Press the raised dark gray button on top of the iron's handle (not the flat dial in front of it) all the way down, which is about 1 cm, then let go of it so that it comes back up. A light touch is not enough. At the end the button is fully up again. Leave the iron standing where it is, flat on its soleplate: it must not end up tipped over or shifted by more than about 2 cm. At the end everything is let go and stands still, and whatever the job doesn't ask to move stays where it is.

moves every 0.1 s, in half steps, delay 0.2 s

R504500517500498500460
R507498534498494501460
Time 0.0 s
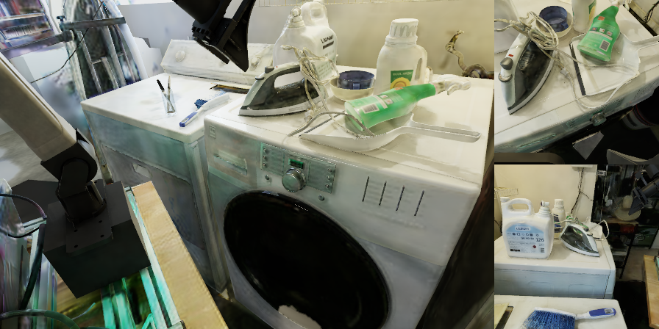C534 R496535392562569537549502413074

R515500566497488502460
R522508590495486506462
R527524603493484510483
R529530609491486511500
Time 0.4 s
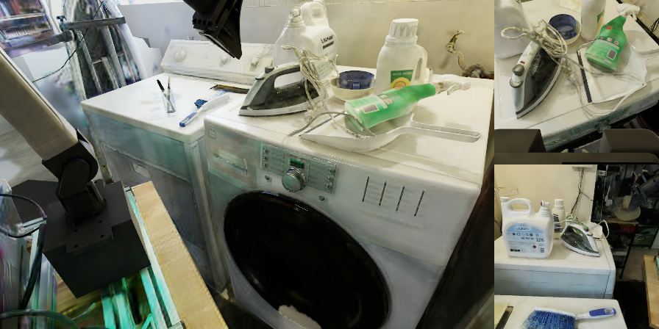C534 R497531397562567541553502415016

R530532611490486510500
R529534612490484510500
R523544604490486510500
R519552595487486512500
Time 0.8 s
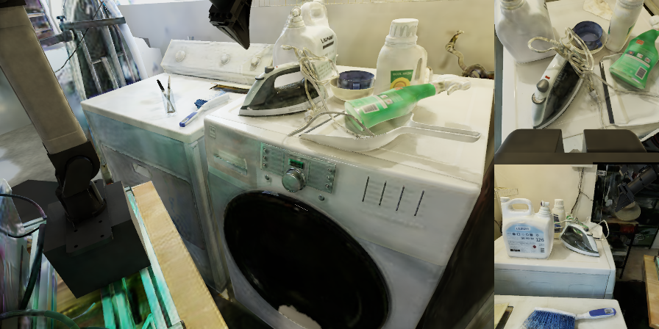C534 R502531419556568547563502423000

R513560579487488512500
R510564569485488513500
R502568548485490513500
R500568537485490513500
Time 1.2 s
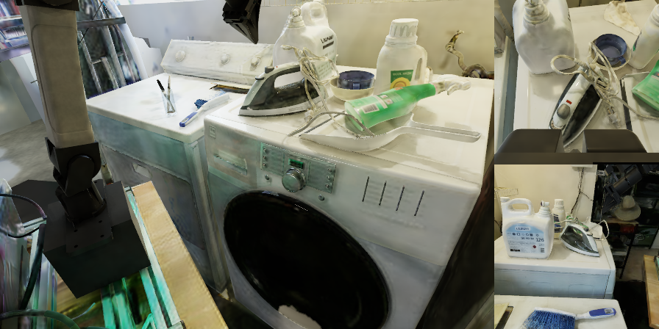C534 R507533436552568552569502428000

R494564522485492513500
R493558515484492512500
R489552505485494510500
R487548499485494510500
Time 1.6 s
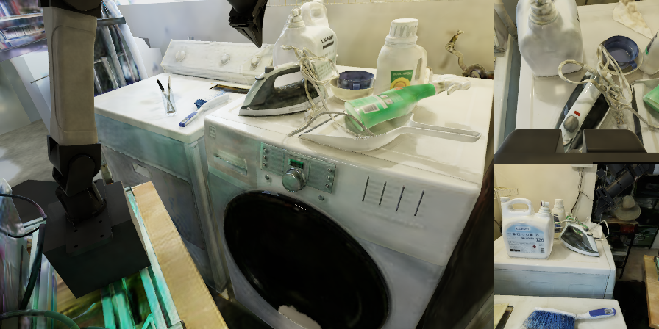C534 R509536442550569552571502430000

R485550496487496512500
R487550495487496512500
R487550495487496512500
R487548495487496512500
R487546495487496512500
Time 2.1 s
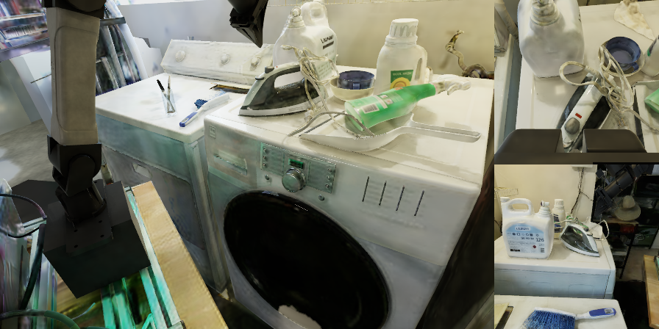C534 R510536443550569552572501430000

R488536497490496510500
R492516499493496505500
R496500501
R500492503
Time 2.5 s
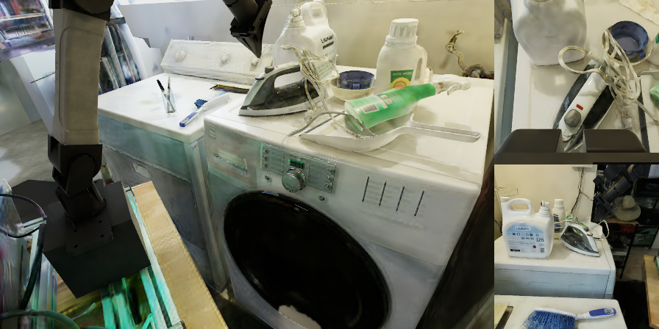C534 R508543442545575548572501431000

R502492503
R502492503
R502494503
R501494502
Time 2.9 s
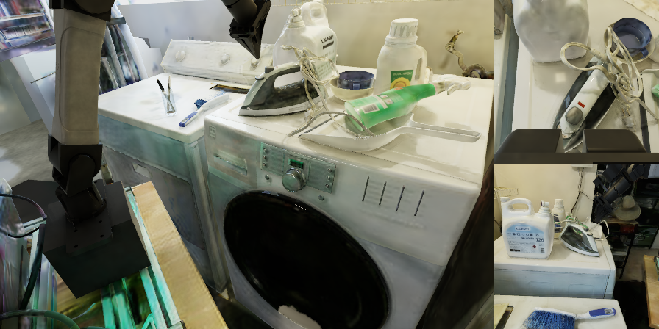C534 R508543442544575548573500432000

R501496502
R501496502
hold
R501496502
hold
R503496500
R503496500
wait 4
R509500509
R517500517
R528506532502500499500
R532524538
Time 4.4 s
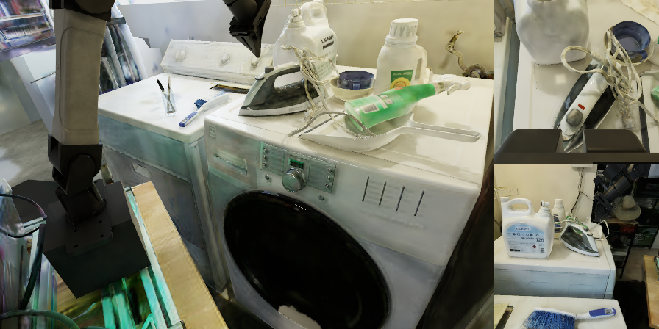C534 R508541443546574549573500432000

R527542535496500505500
R521550526495500506500
R509552513493500507500
R504548509496500505500
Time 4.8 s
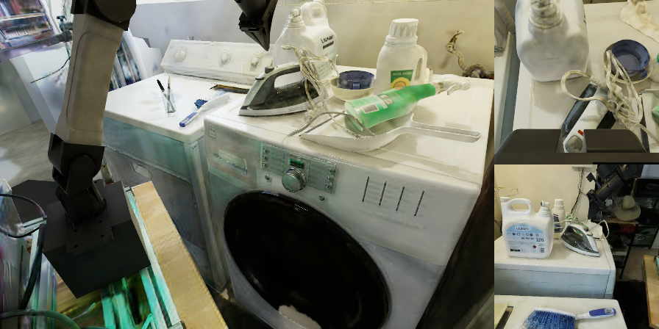C534 R515541450548571552573500432000

R502542506
R501542504
R498550504
R497552502
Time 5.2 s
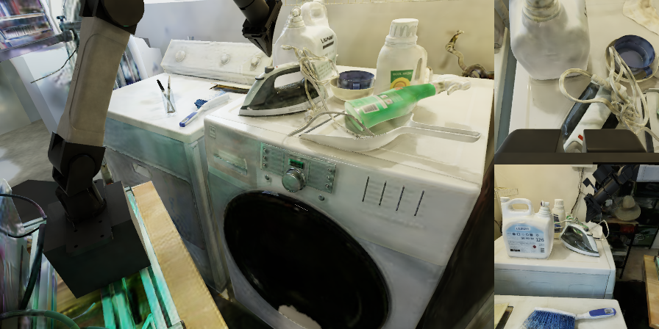C534 R516545451547572551573500432000

R496546501
R494538499
R493534497
R492532496
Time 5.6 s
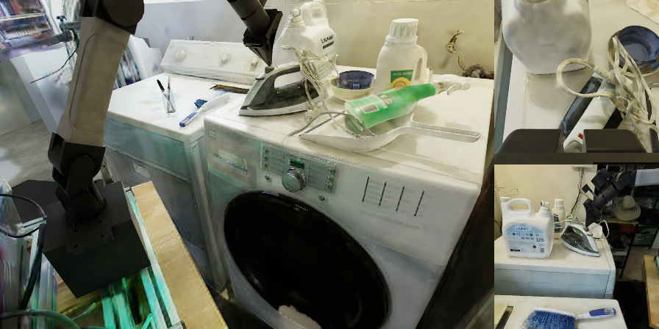C534 R515550451546574550573500432000

R490536493
R487542489
R486548488
R485550486496502505500
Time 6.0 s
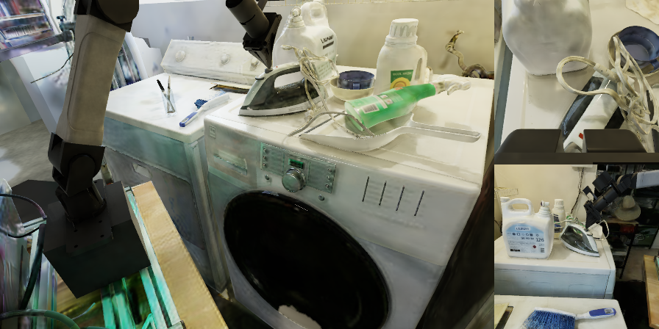C534 R515552451547572552573501432000

R485548486495502506500
R483552483493502507500
R480558482491502509500
R479562481491502509500
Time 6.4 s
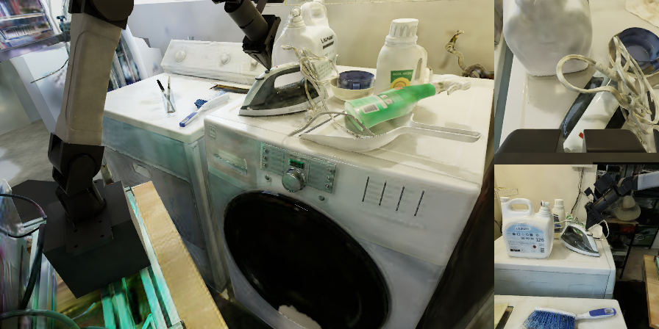C534 R515553451548570553574501432000

R479562481490502510500
R479562481488502511500
R479562481487502512500
R479562481487502512500
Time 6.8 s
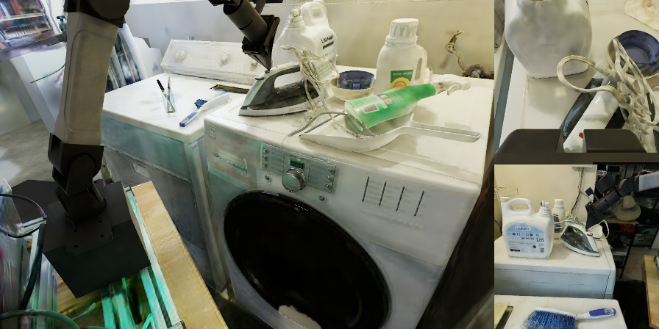C534 R515553451549568554574501432000

R479562481487502512500
R479562481487502512500
R479562481487502512500
R479560481487502512500
R491524494487502512500
R502488506487502512500
R500462503487502512500
R489458491487502512500
R465466461484502516500
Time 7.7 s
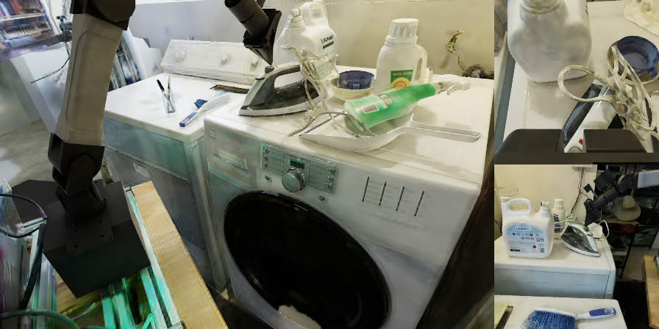C534 R516550452549568554574501432000

R456470448484502516500
R445480436484502516500
R437470429487502512500
R441454434493502507500
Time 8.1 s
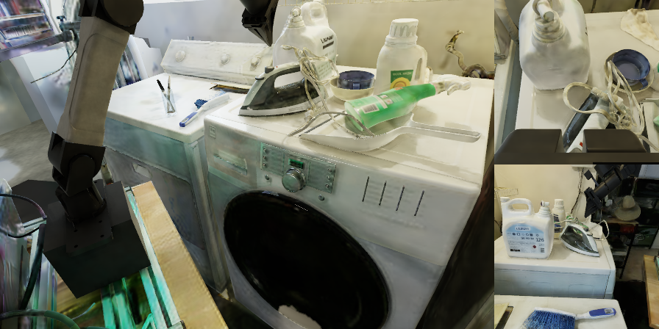C534 R516538452548569553574501432000

R447450440
R463468458
R472496468496502505500
R480514475493502507500
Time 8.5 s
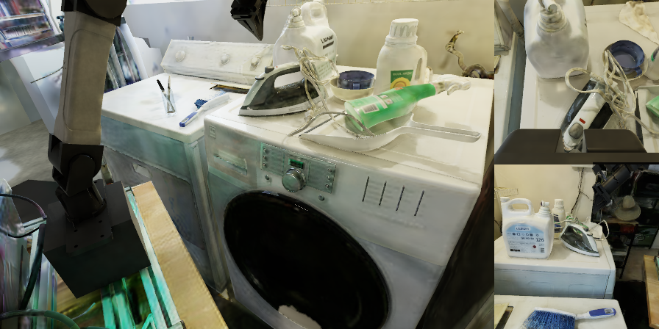C534 R510531446547571552574501432000

R482518478493502507500
R484508482495502506500
R486506483496502505500
R486504483
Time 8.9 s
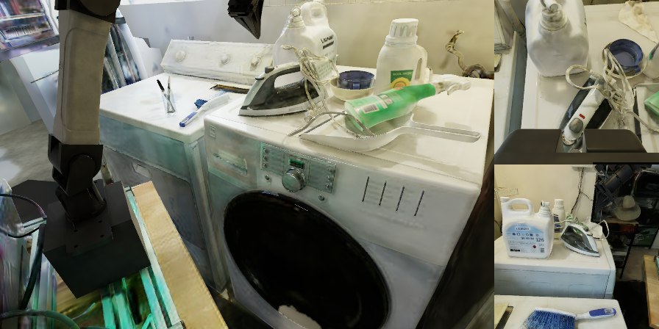C534 R508531444547571552574501432000

R491500487
R494494492
R500492497
R502494499
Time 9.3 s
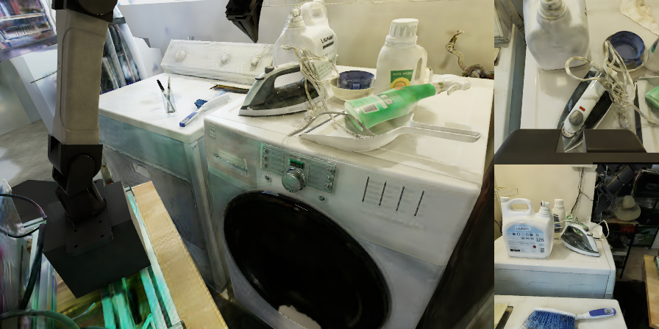C534 R507533443545574550574501432000

hold
hold
hold
R501502502500500500540
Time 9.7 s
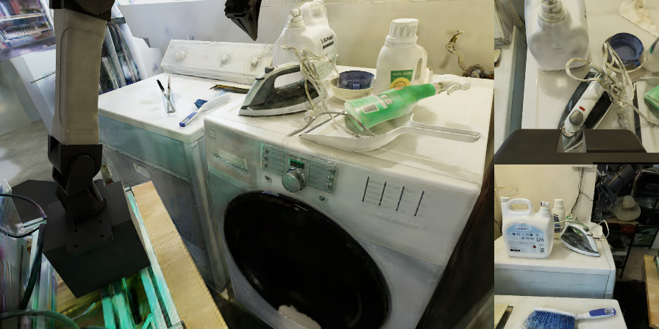C534 R506532442546573550574501432000

R501502502500500500540
R501502502500500500540
R501502502499500498540
R501502502499500498526
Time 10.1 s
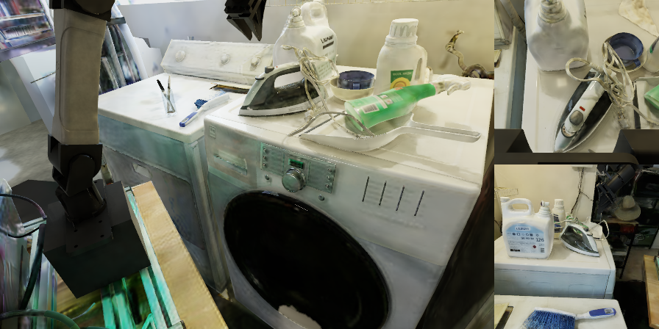C534 R506532442546573550573501432038

R503502500500500500515
hold
hold
hold
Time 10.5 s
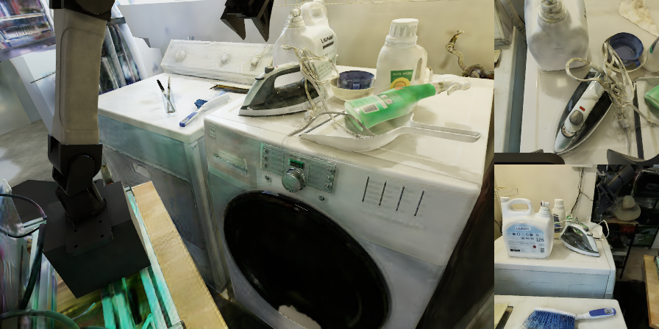C534 R506532442546573550573501432074

hold
hold
hold
hold
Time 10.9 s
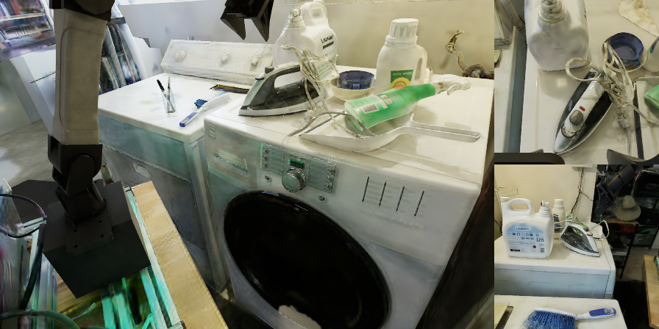C534 R506532442546573550573501432074

hold
hold
hold
hold
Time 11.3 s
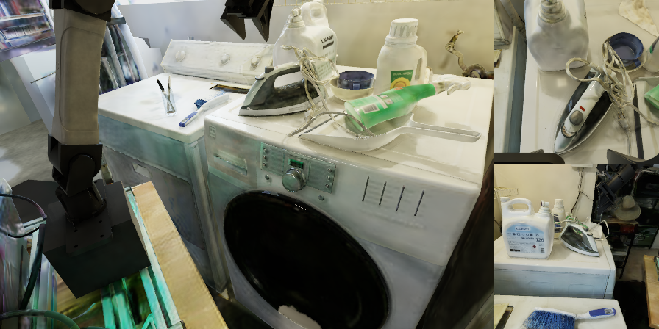C534 R506532442546573550573501432074

hold
hold
hold
hold
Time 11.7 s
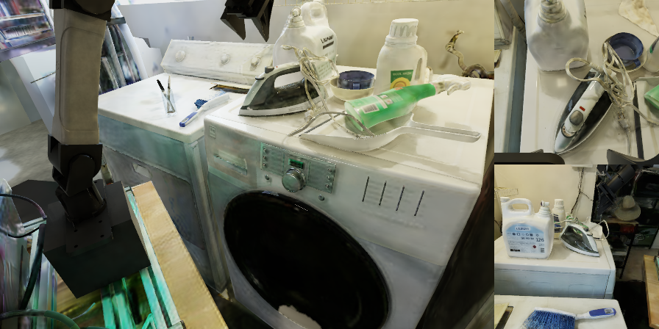C534 R506532442546573550573501432074

done
